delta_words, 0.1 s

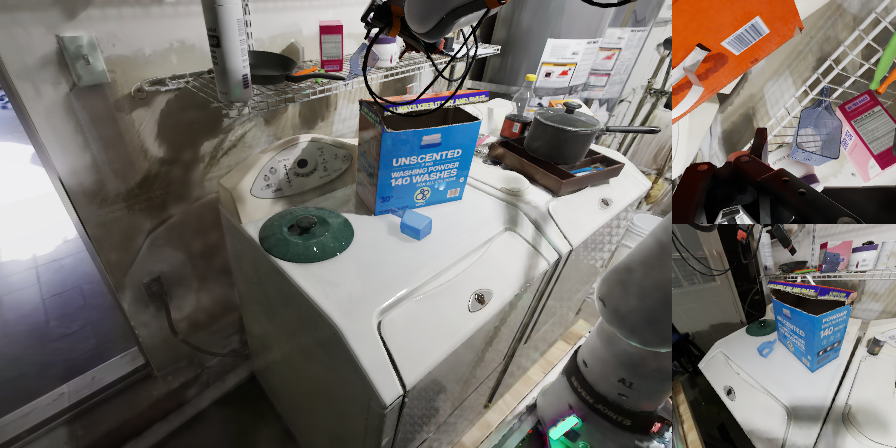R 114 142 925, -25 68 69, -90 -42 8, 88. Camera 555, 1 58 81, 100 -1 0

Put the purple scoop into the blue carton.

R left 12 up 5 away 50 tipaway 5 cw 11 tipleft 5
